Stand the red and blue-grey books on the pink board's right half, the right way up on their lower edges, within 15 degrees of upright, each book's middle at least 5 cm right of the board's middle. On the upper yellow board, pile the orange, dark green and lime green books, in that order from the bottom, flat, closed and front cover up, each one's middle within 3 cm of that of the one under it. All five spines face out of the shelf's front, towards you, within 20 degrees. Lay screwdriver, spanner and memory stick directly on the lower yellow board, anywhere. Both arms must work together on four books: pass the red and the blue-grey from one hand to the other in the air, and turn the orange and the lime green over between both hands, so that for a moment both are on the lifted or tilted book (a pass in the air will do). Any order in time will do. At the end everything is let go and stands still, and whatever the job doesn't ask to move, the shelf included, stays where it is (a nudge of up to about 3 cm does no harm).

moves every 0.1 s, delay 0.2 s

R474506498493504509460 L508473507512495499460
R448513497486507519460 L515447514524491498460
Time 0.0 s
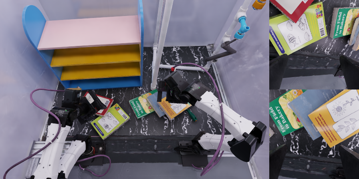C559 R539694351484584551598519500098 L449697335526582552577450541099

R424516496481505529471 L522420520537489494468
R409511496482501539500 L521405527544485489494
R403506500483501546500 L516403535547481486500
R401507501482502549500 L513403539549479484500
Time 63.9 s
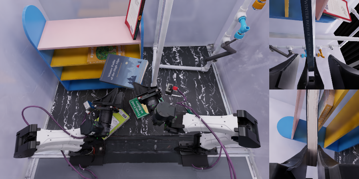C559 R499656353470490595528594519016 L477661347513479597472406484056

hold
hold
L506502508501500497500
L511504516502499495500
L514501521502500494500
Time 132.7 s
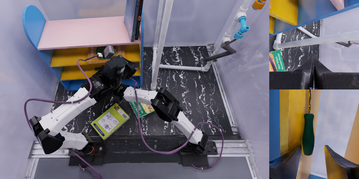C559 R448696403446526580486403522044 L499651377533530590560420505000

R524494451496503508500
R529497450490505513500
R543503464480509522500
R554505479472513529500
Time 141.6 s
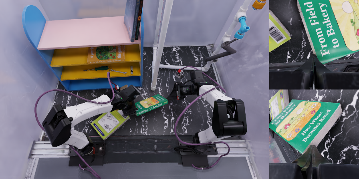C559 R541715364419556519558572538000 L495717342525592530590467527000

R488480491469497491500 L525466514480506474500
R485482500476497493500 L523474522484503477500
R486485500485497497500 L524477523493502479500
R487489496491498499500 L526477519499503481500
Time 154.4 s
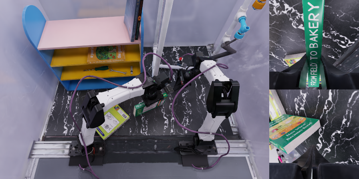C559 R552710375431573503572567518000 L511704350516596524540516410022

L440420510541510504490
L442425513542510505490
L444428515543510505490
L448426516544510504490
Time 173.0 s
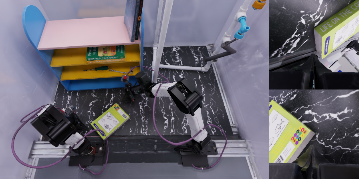C559 R472729368408539490510546588000 L427732324558579519564441549000

R503504498
R502504498 L499500501
R502504498
R502503499
R501502500
hold
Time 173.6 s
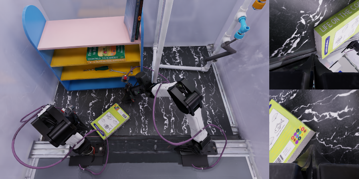C559 R473730368409539490510546588000 L427732324558579519565441548000

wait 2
R496508497499499499500 L501508502
R492515494 L503516503500498500500
R489518491 L506518506
R487514491 L508517510
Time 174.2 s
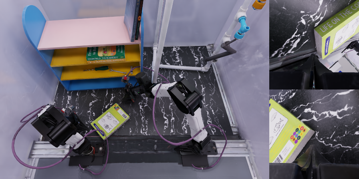C559 R473732367409540489511547588000 L427733324557579520565441549000

R486504494502499502500 L508511514
R487499495502500502500 L508506516
R489499495 L508502515
R490499495 L509500515502498498500
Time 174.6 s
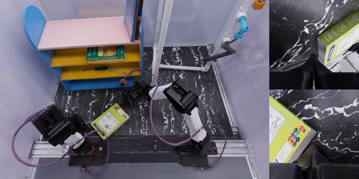C559 R469736364410541488510548587000 L430737325556581518566443550000

R492498492500498502500 L508497514504497496500
R493497491499496503500 L507495513505497495500
R495496490499496503500 L505495511505496495500
R495496488498494503500 L505494510505497495500
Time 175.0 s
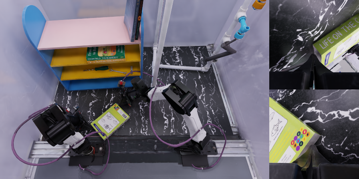C559 R468736363410541488510548587000 L432738327557580518565442550000

R494495485498493503500 L505493510506496494500
R494494482497492504500 L505492511506496493500
R494493479496491504500 L506491512507496492500
R493492477496490505500 L507490512507496491500
R493492477496490505500 L507490512507496491500
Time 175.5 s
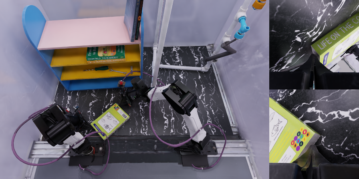C559 R468736363410541488510548587000 L432737327557580519564442551000

R493492477496490505500 L507490512507497492500
R493493478496490504500 L508490511507497492500
R493492478496490504500 L508490511507497492500
R493492478496490504500 L508490511507497492500
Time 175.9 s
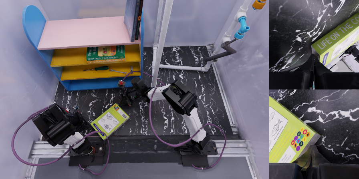C559 R468736362409541488510548587000 L431737328557579520563441551000

R494493479496491504500 L508490511507498492500
R494493479496491504500 L508491511506498492500
R494493480497491504500 L508491511506498492500
R493487479496491505500 L512485508504496490500
R493481479496490506500 L516479506502495487500
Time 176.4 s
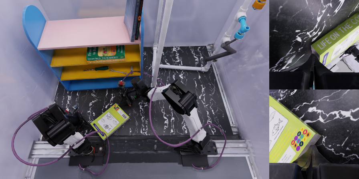C559 R468736362409541487509548587000 L431737328558579521563441551000

R495474480496491505500 L517470507501495487500
R497467481496493505500 L518463508501495487500
R502457484496496505500 L518455516502497489500
R508447487497499505500 L519451521503499490500
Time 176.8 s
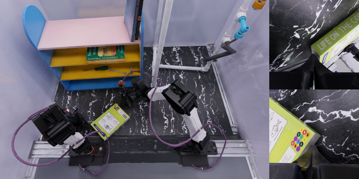C559 R468736362409541487509549587000 L432735326559578519561440552000

R515437491498503505500 L522450529504503490500
R518432497500507506500 L524450534504505490500
R519428504504511508500 L526453540509509494500
R519427509507514510500 L527455545513511497500
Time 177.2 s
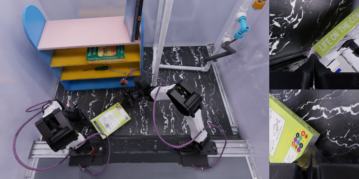C559 R473728362409541491515551585000 L434725331559579515567441546000

R518425513515516515500 L529457545523514501500
R517422515522517520500 L529457545531515504500
R516424512531518524500 L529459543536517504500
R515423512537519526500 L527460543539518504500
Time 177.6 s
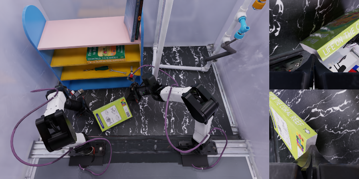C559 R482717364409540507527548584000 L438717339556582514577442528000

R513440499533514522500 L525466538534517501500
R510456487528509518500 L524471532530516500500
R501458489523504515500 L518476528524511499500
R494455495520501514500 L513479528521508498500
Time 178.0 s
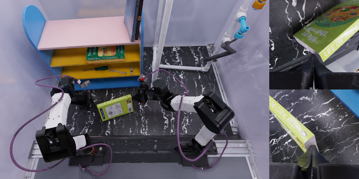C559 R491711362409527531539532586000 L444710346553580526584446496000

R490469500514499511500 L509490525516505498500
R491483499511498508500 L508500522513504498500
R492489498508497507500 L508504517510504498500
R493496497506497505500 L509507511506503498500
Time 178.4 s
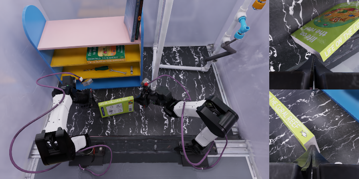C559 R493711361410523537542527587000 L445709348553579531585448489000

R494496493505497503500 L510502506505503497500
R496495490504498502500 L512498503505503496500
R498494485503497502500 L513495500506503496500
R499494481502496502500 L514492499508504496500
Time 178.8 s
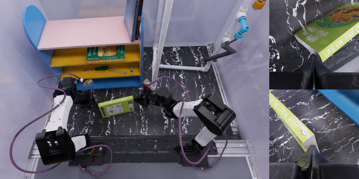C559 R492711361409519538542525587000 L444712348552580530585449489000

R499494482502496501500 L514491501507504495500
R498493486502496501500 L513491504506504495500
R496493490502497501500 L512492506505503495500
R496493492502497501500 L512493507505503495500
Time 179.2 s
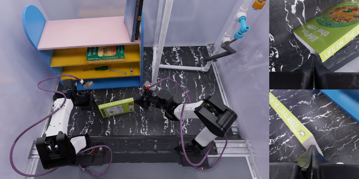C559 R493711359409519537541525588000 L445712346552580532585450488000

R496493492502497501500 L512493507505503495500
R496493492502496501500 L512492507505503495500
R496492492502496501500 L512492507505503495500
R496492492502496501500 L512492507505503495500
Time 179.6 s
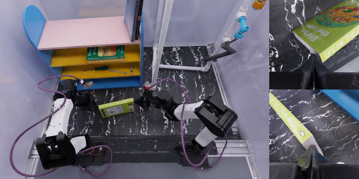C559 R493711359409519538542525588000 L445712345552580531585450488000

R497495494501497501500 L509495505504502496500
R498497496501498501500 L505497504502501498500
R501498498500499500500 L500498502501501499500
R505500501500500500500 L495500500500500500500
R512500502 L485500500
R519500504 L477499500
R525498508 L477493499504509505540
R529492513503503501500 L482486499507518510540
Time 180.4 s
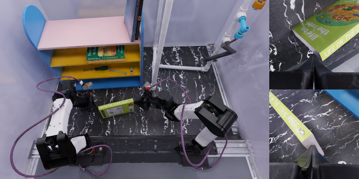C559 R494713356408521534538526589000 L443712343553579530584447491000

R536486510506506502500 L495474500511531515540
R540483503507507502500 L503469500512538519523
R537485500508507501500 L509469498512542522519
R530485504508507500500 L507472498512542524510
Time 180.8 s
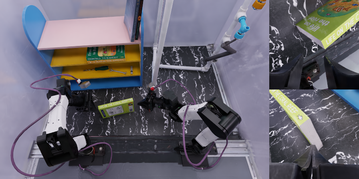C559 R502713355408520534538528588000 L442706343555580524583452470050

R520491509507506499500 L509477503512540526500
R515498511504506498500 L511480508513540527500
R512501512503506498500 L520490517514540527500
R511500512503506498500 L526498524515539526500
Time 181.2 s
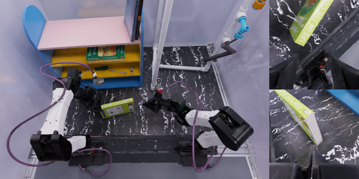C559 R506709353408516535538525589000 L450696341550586510566470431059

R511499513504506498500 L529506528515534524500
R511499513504506498500 L529509531515530521500
R510498512504506499500 L522507532516523516500
R506498507503504499500 L518503532516517512500
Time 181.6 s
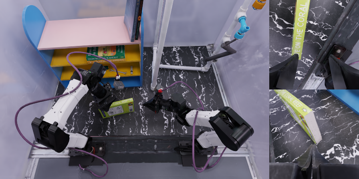C559 R508710354409517536540524588000 L462697343535594497537483409059

R503498505502503500500 L508499529515510508500
R501499503 L503496525514506505500
R501499502 L500495522512503504500
L499495520511502504500
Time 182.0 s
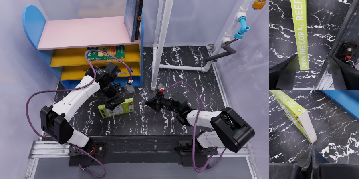C559 R509709355410517539542522588000 L466699346528596496525489404059

L500495520511501503500
L500495519511501503500
L500496517509501503500
L499498513507500503500
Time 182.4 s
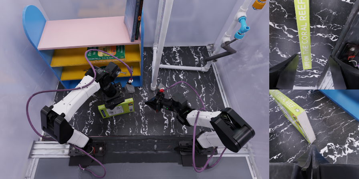C559 R509710356410517540543522588000 L466699347528596499523492403059

L499499508504500502500
L499501503
hold
hold
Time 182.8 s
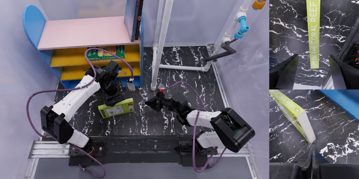C559 R509709356410517540543522588000 L466698351526597506523500403059

L500501498
L500501498
L500501498
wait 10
L501512498499500499500
L502521498498499498500
L501521499
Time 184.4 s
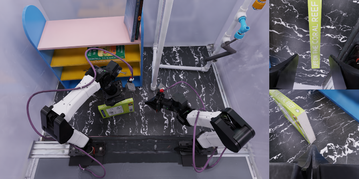C559 R509709356410517540543521588000 L466698351525597506523500403059

L504518503
L507514506503499497500
L507515506503499497500
L506511505502499498500
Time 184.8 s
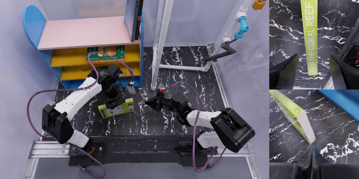C559 R509709356410517540543521588000 L466705350525597503522497403059

L506509505502499498500
L506508504
L506511502
L506511501
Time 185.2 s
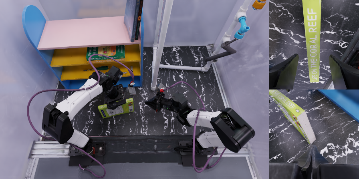C559 R509709356410517540543521588000 L467708351526596504522498403059

L506511502
L506511502
L504508502
L504505501
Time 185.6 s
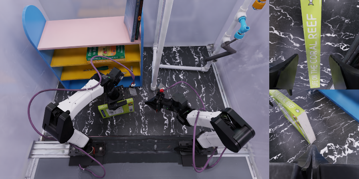C559 R509709356410517540543522588000 L468711351526596504522498402059

L503502501
L502502500
L502502500500498499460
L502502500500498499460
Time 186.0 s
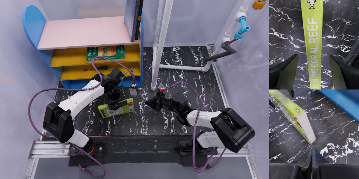C559 R509709356410517540543522588000 L468712352526596504522498402059

L502501500500498499460
L501500500501499500477
L501500500501499500478
L501501500500499500478
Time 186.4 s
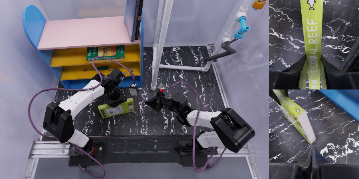C559 R509709356410517540543522588000 L469713351527596504523498403022

L501500500500499500478
hold
hold
hold
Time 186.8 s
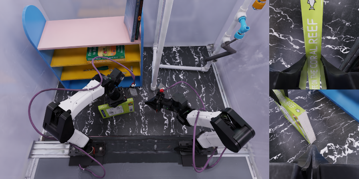C559 R509709356410517540543522588000 L469713351526596505523498403022

hold
L501486500
L500471500
L498457501507502500490
L496444504514503501490
L491446505524505502490
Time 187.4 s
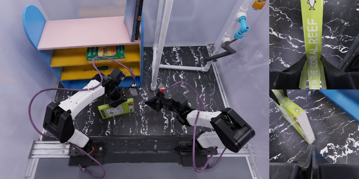C559 R509709356410517540543522588000 L469710351526596504524497403022

L484447505532505503490
L479449507538504504490
L477453510540502504490
L478455514541501506490
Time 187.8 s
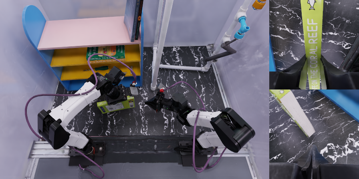C559 R509709356410517540543522588000 L469697350528593523518518403022

L482454519543500506490
L484449522545500506490
L485444523547500505490
L487438524548499505490
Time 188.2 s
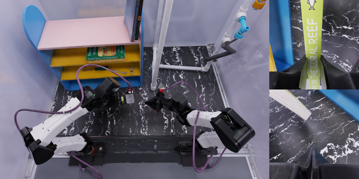C559 R509709356410517540543522588000 L465690347526585545513543411022

L488433523550498504490
L489429522550497504490
L488426521550495503490
L487421523551492502490
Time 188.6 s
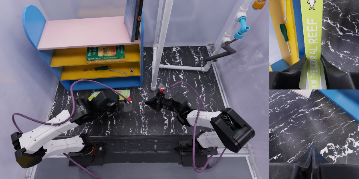C559 R509709356410517540543522588000 L464681348529566569503572430022

L486417525551490501490
L487417533548489500490
L487418539544488499490
L488424536536489498490
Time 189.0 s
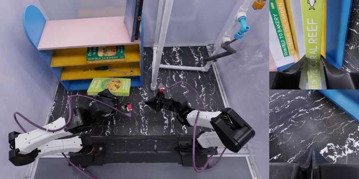C559 R509709356410517540543522588000 L465669353531534589495594466022

L485430531531489497490
L490442518523493496490
L492454509517495495490
L492462504512496495490
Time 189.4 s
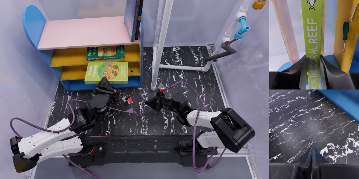C559 R509709356410517540543522588000 L463658362525514596495599487022

L490467503510496495490
L489470502509496495490
L488470502509495494490
L489472501508496494490
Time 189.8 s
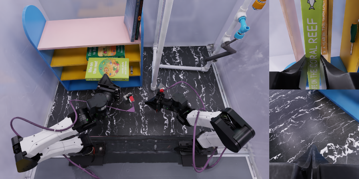C559 R509709356410517540543522588000 L465656363526510596493599492022

L491475500507496494490
L492479499505497494490
L494484499504498495490
L496489499502499496490
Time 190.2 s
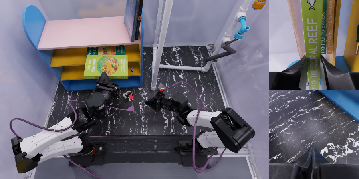C559 R509709356410517540543522588000 L463651364524504597495600497022

L498495500
hold
L502503501
L503504500
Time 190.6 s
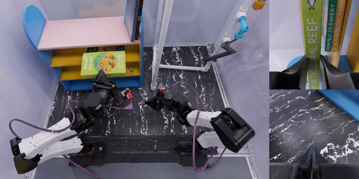C559 R509709356410517540543522588000 L462647363522500598499600500022

L503504500
L503504500
L503504500
L502504500
L502503500
L501503500
L501502500
hold
